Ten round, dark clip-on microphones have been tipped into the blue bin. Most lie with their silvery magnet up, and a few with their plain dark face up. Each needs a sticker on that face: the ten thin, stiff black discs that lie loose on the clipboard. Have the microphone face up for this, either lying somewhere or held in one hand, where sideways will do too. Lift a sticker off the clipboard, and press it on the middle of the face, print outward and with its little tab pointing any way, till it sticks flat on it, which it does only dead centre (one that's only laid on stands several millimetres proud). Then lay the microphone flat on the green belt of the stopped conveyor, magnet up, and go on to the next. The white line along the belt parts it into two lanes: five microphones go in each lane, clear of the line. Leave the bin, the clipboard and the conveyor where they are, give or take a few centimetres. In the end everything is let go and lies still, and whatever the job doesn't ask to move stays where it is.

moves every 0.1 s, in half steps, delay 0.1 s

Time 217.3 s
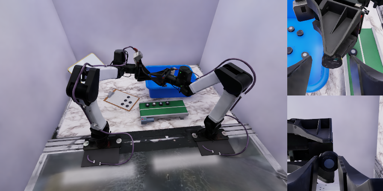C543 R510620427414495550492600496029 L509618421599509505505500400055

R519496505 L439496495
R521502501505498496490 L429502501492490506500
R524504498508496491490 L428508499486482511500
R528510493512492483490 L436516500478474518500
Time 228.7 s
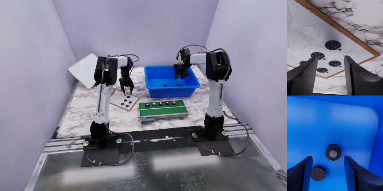C543 R568663479488582557598502519047 L470671438499600499597501525039

R510532500
R510526500
R509526498
R509526498
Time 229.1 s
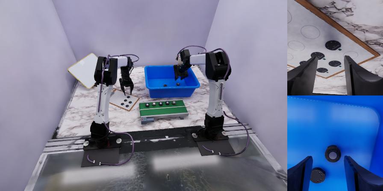C543 R568664479488581557598502518047 L470671438499600499597501525039

R509524498
R507518497
R503508497
hold
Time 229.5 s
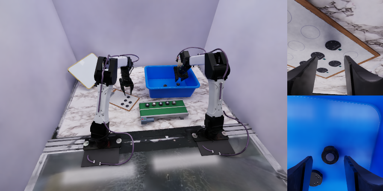C543 R569667479489583555598501517047 L470671438499600499597501525039

R498496501
R498496501
R498496501
R498496501
R498496501
R498496501
R498496501
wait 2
R499504498 L503510497
R500512497 L505520496
R500520497 L505528496
R502526496 L504536492
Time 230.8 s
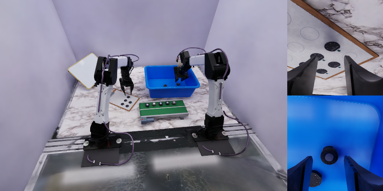C543 R569668478490583555598501517047 L470671439500600501597500525039

R500526497 L504538486
R502520499 L504532486494500502500
R500522500 L504532486494500502500
R502526499 L503534485494500502500
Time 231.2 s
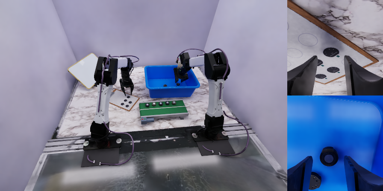C543 R569669478490583555598501517047 L470673439500600502597499525039

R500528497 L503536485493500503500
R502530496 L502538480491500502500
R502526496 L503540482491500502500
R502522496 L503538482491500502500
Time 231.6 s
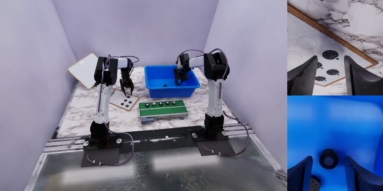C543 R569672478490582556598501517047 L471674440500600503597499525039

R502518496 L502536480491500502500
R502516496 L502532480490500503500
R502514496 L502532480490500503500
R502514496 L502530480490500503500
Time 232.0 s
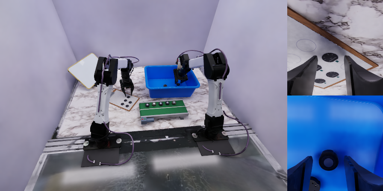C543 R569672479489582556598501517047 L471675440501600504597498525039

R502514496 L504530479490500503500
R500510497 L502530480490500503500
L502526483491500502500
L500518490494498502500
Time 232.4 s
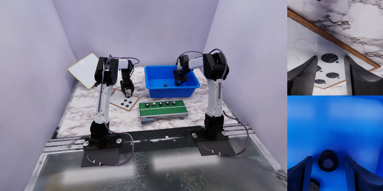C543 R569674478490583555598501517047 L471676438500600502597500524039

L498512494
R500498500501500502469 L498512494496498501483
R500498500501500502469 L498512494496498501483
R500498500500500500477 L495512494497500503487
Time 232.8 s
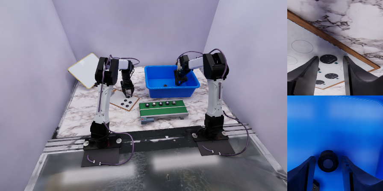C543 R569674478490583555599501517033 L472677438501600501597499525030

R501496502500500500489 L493512495
R501494502500500500489 L493512495
R500496500500500500489 L493512495
R501494502 L493512495497500503489
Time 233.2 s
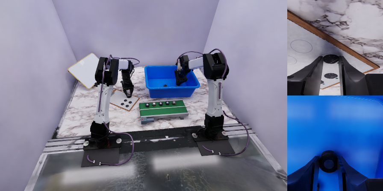C543 R569675478490583555599501517027 L472677438501600501597499525023

R501496502 L493512495497500503489
R501496502 L493512495497500503491
R501496502 L493512495497500503491
R500496500 L493512495497500503491
R501496502 L493512495
R501496502 L493512495
R500496500 L493512495
R500496500 L493512495
R498496501 L493512495
R498496501 L493512495
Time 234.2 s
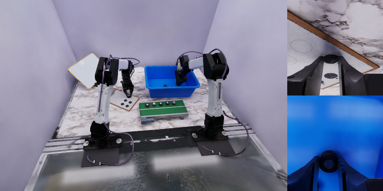C543 R570675478490583555599501517027 L472677438501600501597499525022

R498496501 L493512495
R497496503 L493512495
R498496504 L493512495
R498496504 L493512495
R498496504 L493512495
L493512495
L493512495
L493512495
L493512495
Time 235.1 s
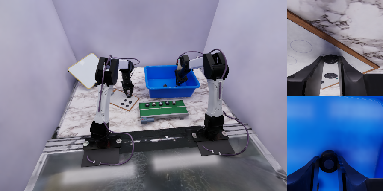C543 R570674478490583554599501517027 L472677438501600501597499525022

R500488500 L493496495
R500478500 L493478495
R495456497501500504490 L497448493502506499490
R491436492501500507490 L498418491507510497490
R478426476499500518490 L505400493518520488490
R464416465498502530490 L513384497532530479490
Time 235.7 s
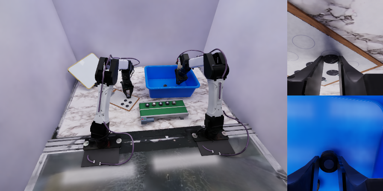C543 R569671478489584554598502517027 L471676436500600498597501524022

R452418454497502541490 L518374501544538472490
R446428446495504548490 L523380500549542468490
R442444438490504552490 L526394507552544466490
R442460431486504553490 L529406510550546467490
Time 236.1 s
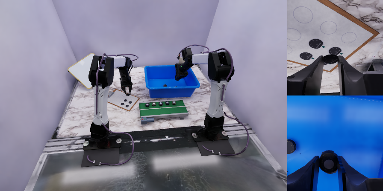C543 R564658475476579556597516518027 L472665432510599509599489510022

R442466431483504552490 L529412510552546466490
R440466433485504551490 L528410513554546464490
R440462435486504553490 L527406514556546465490
R440458438490504554490 L528402516556546465490
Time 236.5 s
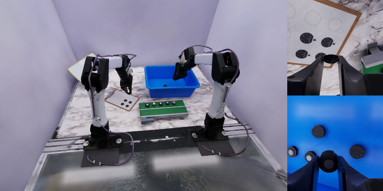C543 R556652466459575552591540514027 L476658429528594521596475486022

R436454444493502555490 L527402517558544463490
R436452446493502555490 L527404514558544463490
R434450448493502555490 L527406511558546463490
R434450448494502556490 L527404511558546463490
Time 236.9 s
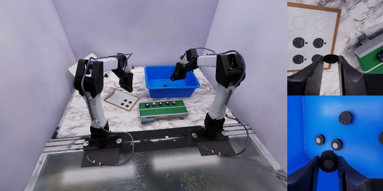C543 R550647459445566551580559510027 L478651427545584530587466466022

R434450448494500556490 L529402510559546462490
R432448447494500556490 L529402507561546464490
R429446447494498556490 L529400505561548464490
R430446446494498556490 L531398503562548462490
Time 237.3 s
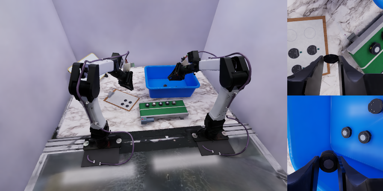C543 R543642452433554550565576506027 L480646426561571534575462446022

R433444446496498555490 L530396502562548462490
R436442446496498555490 L529398497562548462490
R436440446496498555490 L529396495562548462490
R439440447496498555490 L528394493564550464490
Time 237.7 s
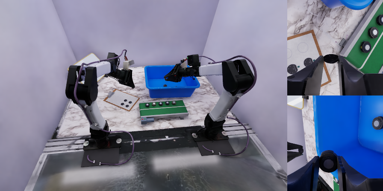C543 R535636445423539550547588503027 L483639425577555533558463427022

R440440448496498555490 L527394489564550464490
R442440447496500555490 L527396486564550464490
R444438447497500557490 L527398483562548462490
R447434448498500555490 L528398480562548462490
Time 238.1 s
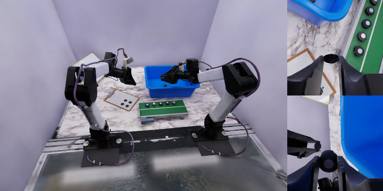C543 R527631438416523549526597499027 L486633424589538525538470412022

R451434455499504552490 L529400479561546464490
R454434460499506550490 L529402479559542465490
R460442466500506544490 L528412480553538470490
R467454472499506537490 L529418482548534474490
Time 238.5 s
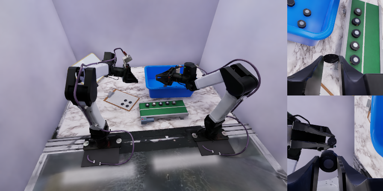C543 R520625432412508548508600497027 L490627423596524517522480404022

R472466481500506528490 L534426485542528479490
R476484489496506521490 L541438487537522483490
R478498492496504514490 L543448486527518486490
R484506493495504509490 L534452491524514488490
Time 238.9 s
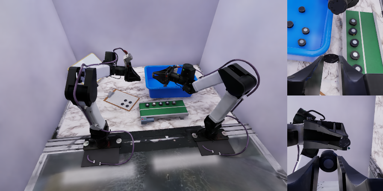C543 R515619429413496549495600499027 L494623422598515510511491401022

R488506494495504507490 L526452494521510491490
R488506494497504505490 L520458496519508492490
R486508496495502504490 L520466496515506493490
R486508496 L520472496513504494490
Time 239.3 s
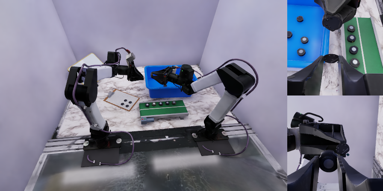C543 R513618428413495550493600498027 L499621421599512507507495400022

R485508497 L520474499512502496490
R489504499 L514472501512502496490
R492502499 L508470504513500497490
R494500499 L503470503513500497490
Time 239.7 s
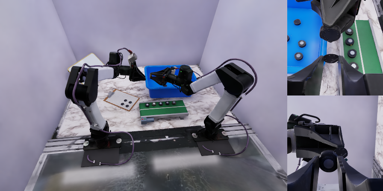C543 R511620428413496550494600497027 L501621421599511505506495400022

R494498499 L500470503513500497490
R494498499 L501470502513502497490
R494498499 L501470502513502497490
R496498498 L500470500513502497490
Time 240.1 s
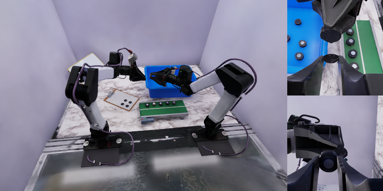C543 R511620428414496550493600497027 L502621421599511506507495400022

R497496500 L500470500513502497490
R499496498 L500472500510502497490
L500474500510502497490
L500478497509502498490
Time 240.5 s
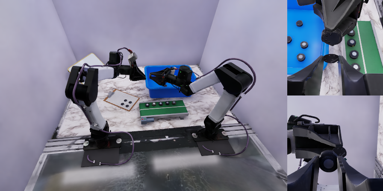C543 R511619428414495550492600496027 L502620422599510506507497400022

L500488497
L499496496
hold
R500504500 L500506497
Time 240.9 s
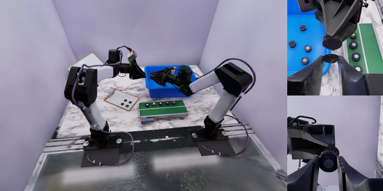C543 R510619428414494550491600497027 L502617422599509506506501400022

L499506498
L500506500
L500506500
L500506500
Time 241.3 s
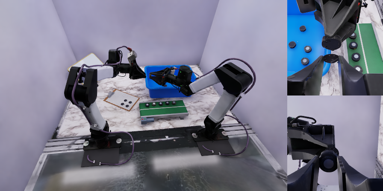C543 R510619428414494550491600497027 L502617421599509506505502400022

L500506500
L500506500
L500504500
L500504500
L503502500
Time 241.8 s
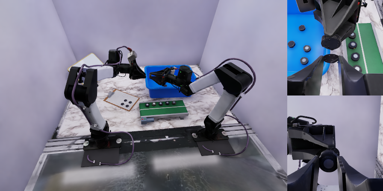C543 R510619428414494550491600497027 L502617421599509506505501400022

L508500501
L511498501
L514498501
L511498504
L506498508
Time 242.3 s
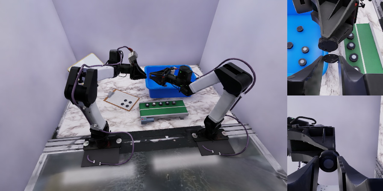C543 R510619428414494550491600497027 L503617420600509504504501400022

L503498510
L502498512
L502498509
L502498509
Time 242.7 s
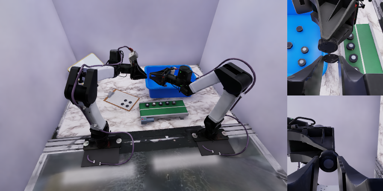C543 R510619428414495550492600496027 L503617421599509505505500400022

L502500506
hold
hold
hold
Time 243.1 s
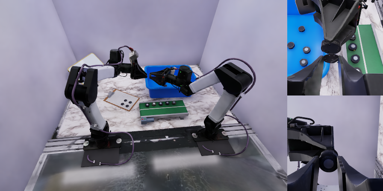C543 R510619428414495550492600496027 L504617421599509506506500400022

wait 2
L503500497
L507500499
L510500500
L511502501
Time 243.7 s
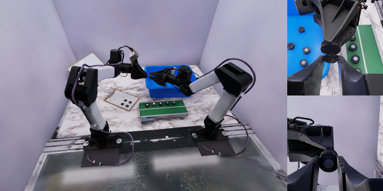C543 R510619428414495550492600496027 L504617421599509505505501400022

L513502503
L513500503
L514500501
L514502499
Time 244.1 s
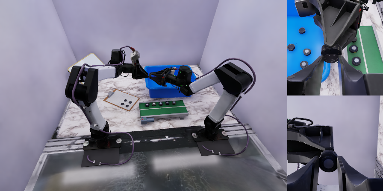C543 R510620428414495550492600496027 L506617422599509506506501400022

L513502500
L513502500
L512502498
L514502499
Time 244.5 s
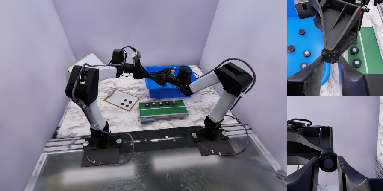C543 R511620428414495550492600496027 L507617422599509506506501400022

L513502497
L512502496
L511502494
L511502494
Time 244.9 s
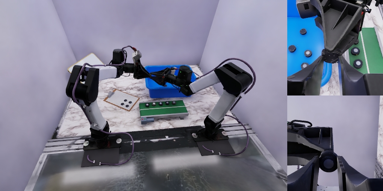C543 R511620429414495551492600496027 L508617423599509507507501400022

R499498496 L511502494
R499500496 L509502492
R498500494 L508502491
R498498494 L507502492
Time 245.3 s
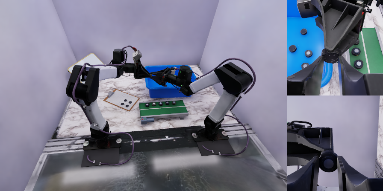C543 R511620429415495552492600496027 L508617423599509508508501400022

R496498495 L507502492
R497498493 L505502491
R497498493 L505502491
R497498493 L505502491
R495498494 L505502491
R497498493 L500500490497504500534
R497498493 L492500491497504500534
R498498494 L490500488497504500529
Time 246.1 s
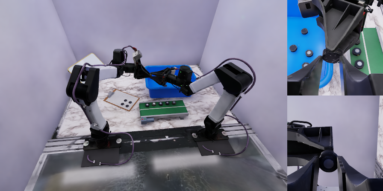C543 R511620428414495550492600496027 L508618424599510509509501400052

L489498483499506498500
R509498505 L475498495
R513498507 L469500497
R518498506 L452498495
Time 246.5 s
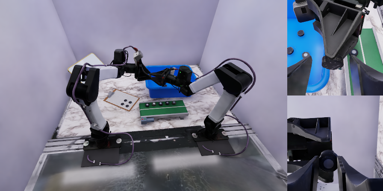C543 R510620427413495549492600496027 L510617422599509505505501400055

R519498505 L438496493
R524502501505500496490 L425506496489490506500
R526506494508496491490 L422512493484482513500
R527510486513492484490 L430522493475476517500
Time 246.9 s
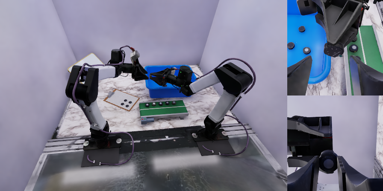C543 R511621428413496550493600496027 L504618422599510507507498400055

R529512479515490477490 L435528496471468521500
R533520474519486469490 L438534503467462526500
R536530468521484462490 L438540506466458528500
R539540466522480457490 L439540508466456531500
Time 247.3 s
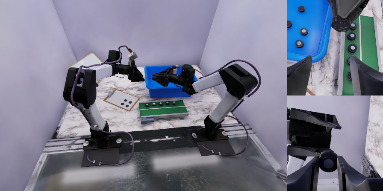C543 R515621425411501545504600507027 L498623422596523517521484404055

R539544463521478452490 L438542509466454531500
R539546463521478452490 L438540509464452532500
R538542464522478451490 L439538508463452530500
R539536466523476453490 L439536508463452530484
